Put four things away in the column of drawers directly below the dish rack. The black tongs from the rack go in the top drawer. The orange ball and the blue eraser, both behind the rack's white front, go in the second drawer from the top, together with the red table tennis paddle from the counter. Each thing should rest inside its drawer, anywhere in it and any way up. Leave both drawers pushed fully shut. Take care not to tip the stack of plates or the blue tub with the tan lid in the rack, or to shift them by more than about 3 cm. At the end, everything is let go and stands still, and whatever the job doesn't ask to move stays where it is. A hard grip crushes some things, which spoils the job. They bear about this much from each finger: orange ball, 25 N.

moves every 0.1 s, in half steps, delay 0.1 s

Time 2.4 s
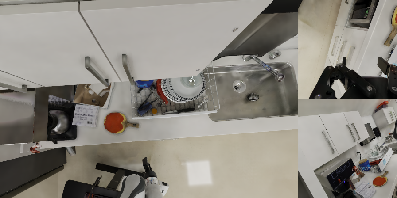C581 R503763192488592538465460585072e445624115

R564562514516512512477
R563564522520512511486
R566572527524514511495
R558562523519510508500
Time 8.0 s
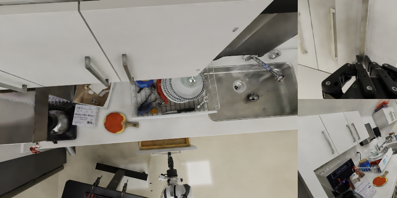C581 R544823195491539592497408539016e498689131

R513508382493502496490
R514508380493502496490
R514508372493502496490
R513508392493502496490
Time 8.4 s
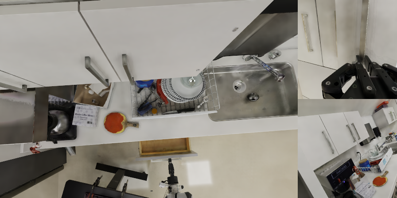C581 R545823184491539592497408539016e501688126

R512508388493502496490
R513508394493502496490
R512508398493502496490
R511508402493502496490
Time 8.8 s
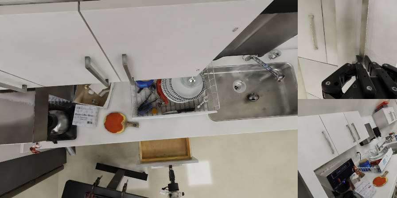C581 R546823172491539592497408539016e503688122

R510508416493502496490
R510508424493502496490
R508508434493502496490
R509508441493502496490
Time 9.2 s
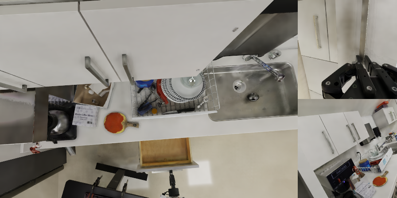C581 R547823165491540591497408539016e504688118

R508508442493502496490
R508508444493502496490
R508508442495502497490
R508508442495502497490
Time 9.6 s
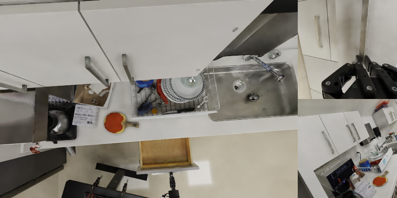C581 R547823162491540591497408540016e504688117

R508508446495502497490
R508508453495502497490
R507508459495502497490
R506508462495502497490
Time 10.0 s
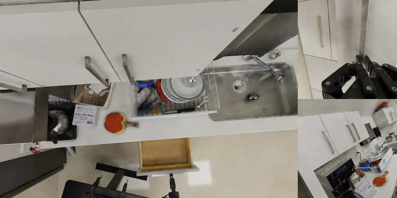C581 R547823159491540591497408540016e504688116

R506508464495502497490
R506508464495502497490
R506508464495502497490
R506508464495502497490
R506508464495502497490
R506508464495502497531
R506506464495502497531
R509494439495502497530
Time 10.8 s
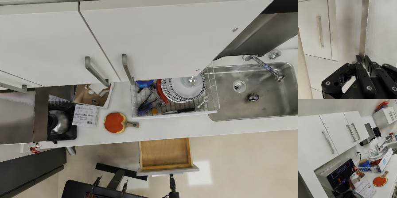C581 R548823158491541591497409541021e505688115

R507474422496500499521
R500434433486500499513
R492394453476498499500
R482358490464496498500
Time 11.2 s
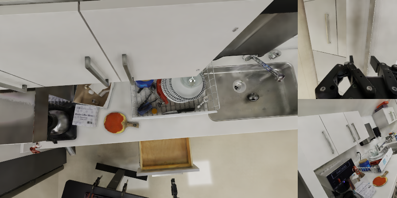C581 R551823147494547588497412546047e504685114

R471336518453496498500
R463366531465496501500
R441368553466494499500
R426376560463492500500
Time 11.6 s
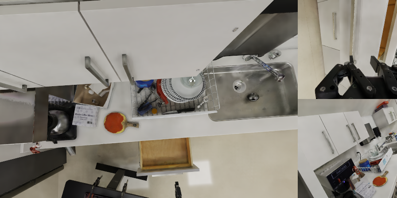C581 R554806148495563577493423563046e495665120

R414380573463488500500
R409374591464486498500
R422402569476488499490
R417410570480488500490
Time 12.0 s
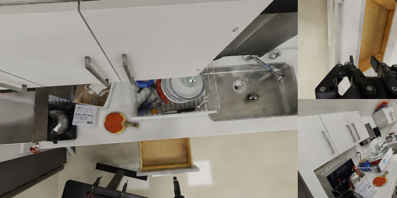C581 R549793158493576565489435575046e482650127

R415418570480486500493
R411414581476484499500
R407406596474482498500
R405402606472482498500
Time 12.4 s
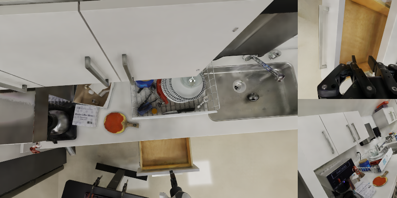C581 R541780173491585553481447582036e468639129

R405402606472482498500
R415416590476484497500
R425432574480486498500
R436446560482488498500
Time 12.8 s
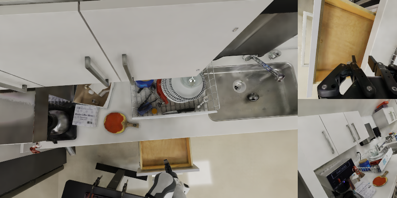C581 R531767192489591539472459587036e456633129

R454464535486492499500
R459468540488492497500
R457470548488490497500
R452468559487488495500
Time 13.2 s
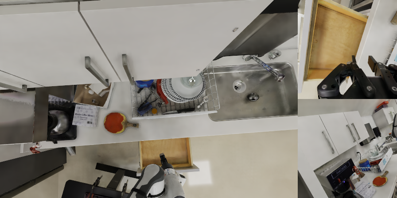C581 R525761202490594533468466588036e451631129

R459472548488490497500
R458476552489490495500
R459480557489490495500
R459482565487488493500
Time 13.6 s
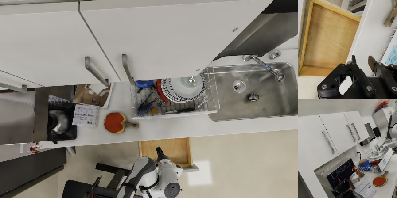C581 R521757212493596529462471588036e448631131

R464490552489490495500
R465498556489490495500
R468502561487490493500
R466502570487490493500
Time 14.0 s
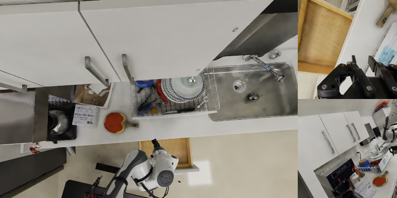C581 R516753222496596526458475587036e446632134

R471506557489490495500
R468510561489490494500
R470512563490490492500
R468510573488490491500
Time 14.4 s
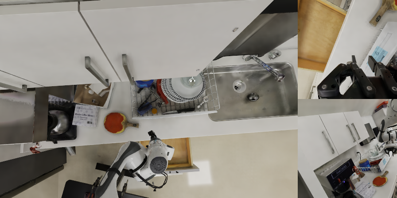C581 R513752232499597524454478586036e444634138

R473510560489492494500
R474512562490490492500
R473514566490490492500
R472512574490488490500
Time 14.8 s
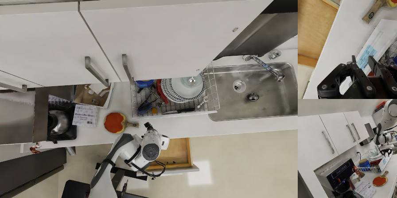C581 R509752244505597522449483584036e442638144

R475512558490492492500
R475514560490492492500
R474514564490490492500
R472512574488490489500
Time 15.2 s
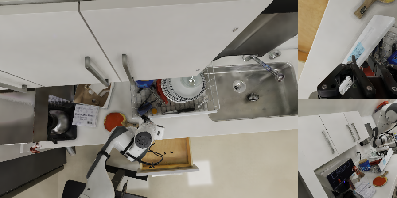C581 R506753256509597522444487582036e440643150

R477512556489492494500
R477512560488492491500
R479512557488492491500
R481510557488492491500
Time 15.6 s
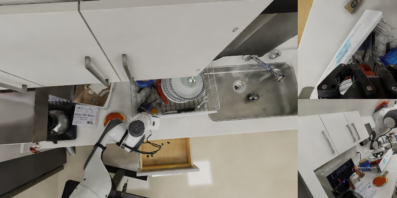C581 R502753267513597522440490580036e438649156

R483510551490494492500
R488512538489494494500
R490512527489496494500
R494510519489496495500
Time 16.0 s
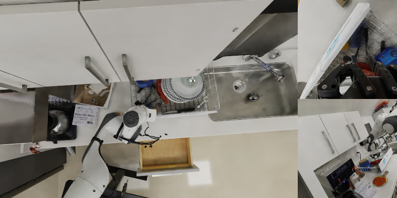C581 R499753276517596522438494578036e437655160

R493508515491498496500
R494506511491498496500
R494506509490498498500
R492506507488498497500
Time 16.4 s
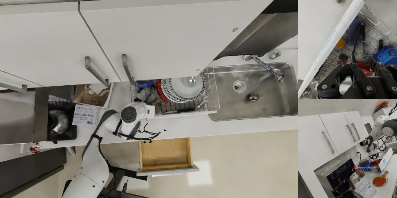C581 R498754280519596522436495577036e437658162

R492506507488498497500
R495506503490498498500
R497506497490498498500
R500508490490500498500
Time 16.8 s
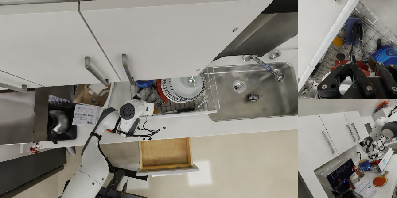C581 R497754283519596521436496576036e437661164

R501506486490500498500
R499506484490500500500
R499504484490500500500
R501502488492500500500
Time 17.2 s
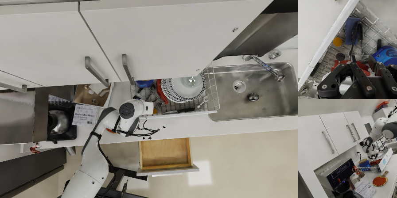C581 R497754283520596520435498576036e437661164

R502502492
R503502497
R502502498
hold
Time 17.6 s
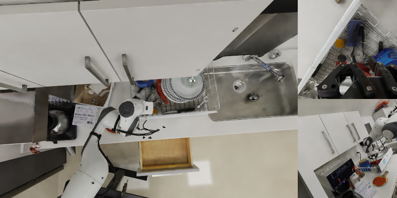C581 R497754281520597517435500576036e437662164

hold
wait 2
R507526506502502498500
R514552511
R520578519503504497500
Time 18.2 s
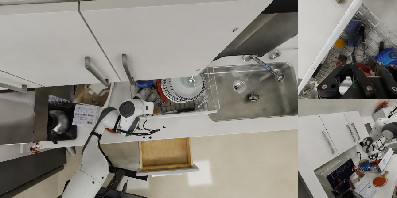C581 R498756281520597516436500577036e437663165

R527594528505504495500
R520576531505504497500
R519576535507502497500
R519572537507502497500
